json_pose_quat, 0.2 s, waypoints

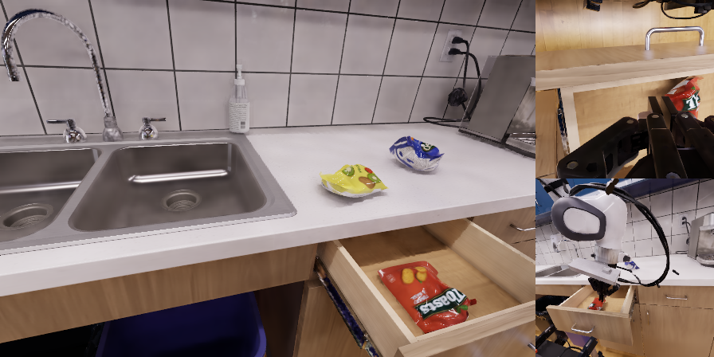R 334 -94 192, -3 33 -94, -4 94 33, 8. Camera 150 440 469, 86 -23 -45, -23 -97 5
{"arm": {"position": [0.334, -0.094, 0.192], "rotation": [0.011, 0.020, -0.985, -0.168], "gripper": 0.008}}

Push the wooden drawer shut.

{"arm": {"position": [0.305, -0.120, 0.200], "rotation": [0.002, 0.018, -0.996, -0.090]}}
